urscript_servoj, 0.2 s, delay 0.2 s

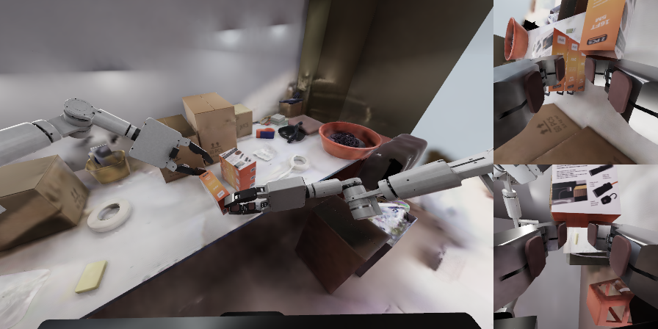R joints -13 58 139 89 38 41 -75, 455 79 129, -4 98 -20, 14 -19 -97, 45. L joints -11 48 13 -61 35 -68 -46, 633 181 177, 16 -74 -65, -53 49 -69, 45. Torso joints 121. Base. Camera 56 2 638, 79 1 -62, -1 -100 -2
servoj([-0.2209, 1.0205, 2.4210, 1.5541, 0.6585, 0.7189, -1.3068]) # right
rq_move(141) # right
servoj([-0.1924, 0.8329, 0.2276, -1.0580, 0.6102, -1.1859, -0.8035]) # left
rq_move(143) # left
set_torso([0.121])
set_base([0.000, 0.000, 0.0000])

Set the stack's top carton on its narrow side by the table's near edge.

servoj([-0.3439, 0.9981, 2.4748, 1.5869, 0.7034, 0.7123, -1.3995]) # right
servoj([-0.1901, 0.8193, 0.2549, -1.0908, 0.6004, -1.1679, -0.7853]) # left
rq_move(145) # left
set_base([0.000, 0.000, -0.0005])
